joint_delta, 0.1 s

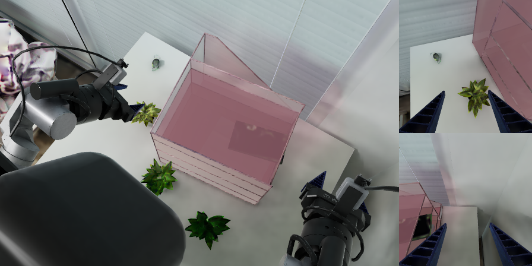R joints -4 -19 -5 -137 -21 70 -86, 454 -238 281, 87 15 -46, 16 -99 0, 73. L joints 15 16 14 -131 32 65 103, 361 305 157, 73 -11 -68, -15 -99 0, 74. Camera 123 -117 1068, 27 22 -94, 63 -78 0

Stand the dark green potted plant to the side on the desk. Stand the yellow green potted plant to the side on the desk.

R612477526474490446496499 L575492429510433424462498
